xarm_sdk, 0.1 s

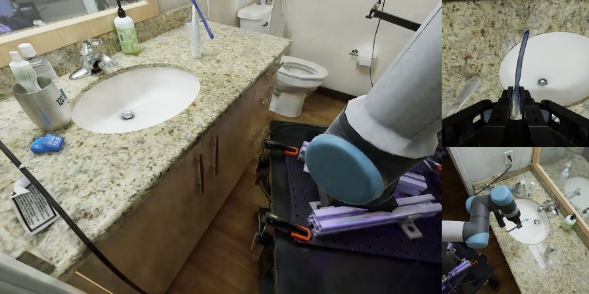R 446 -275 268, 21 -16 -96, 43 90 -6, 8. Camera 297 349 372, 7 -69 -72, -99 -13 4
arm.set_servo_cartesian([445.6, -275.0, 268.0, -176.4, 14.8, 155.3])
arm.set_gripper_position(80)

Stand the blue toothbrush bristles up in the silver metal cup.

arm.set_servo_cartesian([511.2, -258.4, 265.5, -174.8, 22.1, 161.4])
arm.set_gripper_position(1)
